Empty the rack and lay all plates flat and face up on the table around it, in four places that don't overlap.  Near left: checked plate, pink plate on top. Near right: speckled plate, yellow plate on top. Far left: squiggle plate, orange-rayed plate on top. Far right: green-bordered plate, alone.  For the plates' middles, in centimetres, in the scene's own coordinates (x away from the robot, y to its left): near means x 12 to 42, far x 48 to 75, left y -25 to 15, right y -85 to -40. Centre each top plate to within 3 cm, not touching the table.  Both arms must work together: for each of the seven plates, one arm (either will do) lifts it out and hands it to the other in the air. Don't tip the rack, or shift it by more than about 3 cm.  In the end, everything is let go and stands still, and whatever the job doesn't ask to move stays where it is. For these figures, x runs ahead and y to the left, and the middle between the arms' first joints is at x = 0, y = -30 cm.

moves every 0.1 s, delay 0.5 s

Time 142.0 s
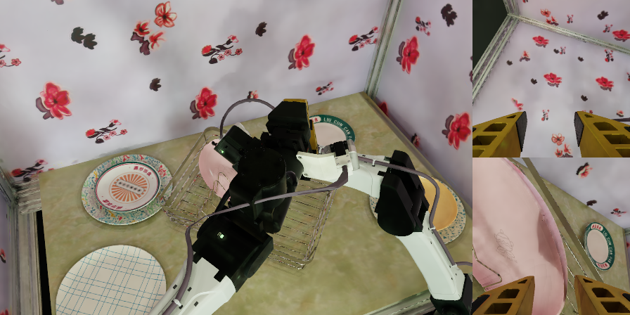C548 R511701434503562578573445541032 L524614375538484591531595503042

R501500499500500500492 L480530489490494500500
R499502497 L480529489490494501500
R499503496499499500492 L480530489490494501500
R499503497499499500494 L480530489491493501500
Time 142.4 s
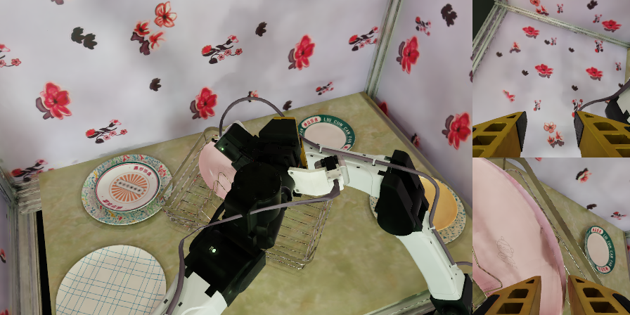C548 R510700435501561579574446541019 L520621373534491593530595498042

R500503497499499500495 L480531489491493501500
R499503497 L480530489491493501500
R499500495501500500500 L479529489491493500500
R498497493502500499496 L479529489491493500500
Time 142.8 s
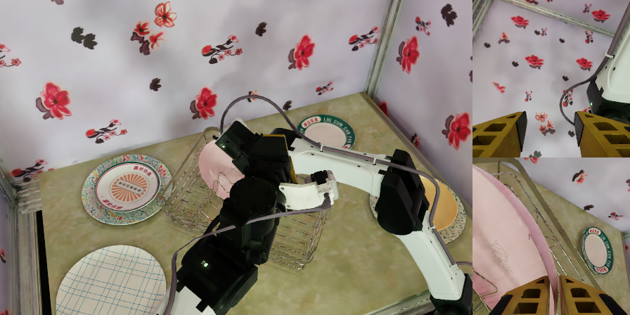C548 R511699436502560580574446539006 L516628370531498595528596492042

R498495490504500499496 L480530488491494500500
R497492488506500498496 L480530489491494501500
R497488487508500498496 L481530488491494501500
R497485487508499497496 L481530488491493501500
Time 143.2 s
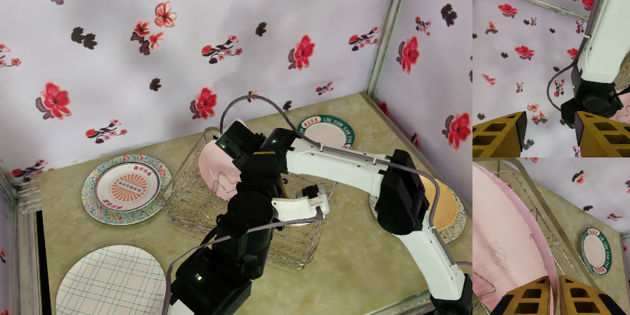C548 R511699436502560580573445540005 L513636368527505596527595487042

R497481488509499498496 L480531488491493501500
R498477489509499498496 L479532489491493501500
R500469491510499500496 L479531489492493501500
R502462494510500501496 L479531489492493501500
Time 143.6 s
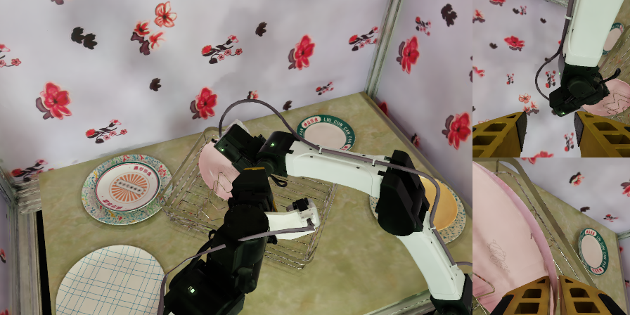C548 R511699435504557582573442537005 L509643365523512597526595482042

R505452497511500503496 L479530489492492502500
R508441500512500505496 L479530488492492502500
R511428502514501508496 L479531488492492502500
R512418505515502510496 L479531488492493502500
